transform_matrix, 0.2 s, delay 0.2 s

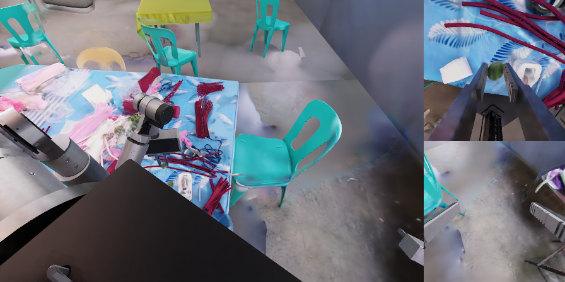R 651 -393 70, 73 0 -68, 0 -100 0, 92. L 380 445 109, 2 2 -100, 67 -74 0, 21. Base. Head 36 50. Camera 134 35 760, 52 38 -76, 58 -81 -1
right matrix: 0.681 0.005 0.732 0.651 0.004 -1.000 0.003 -0.393 0.732 0.001 -0.681 0.070; gripper: 0.092
left matrix: 0.738 0.674 0.024 0.380 0.674 -0.739 0.025 0.445 0.035 -0.002 -0.999 0.109; gripper: 0.021
base: 0.000 0.000 0.000
head: 0.621 0.868

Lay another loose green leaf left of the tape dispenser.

right matrix: 0.680 0.005 0.733 0.651 0.004 -1.000 0.003 -0.393 0.733 0.001 -0.680 0.069
left matrix: 0.784 0.621 0.017 0.336 0.621 -0.784 0.009 0.393 0.019 0.003 -1.000 0.055; gripper: 0.014
base: 0.000 0.000 0.001
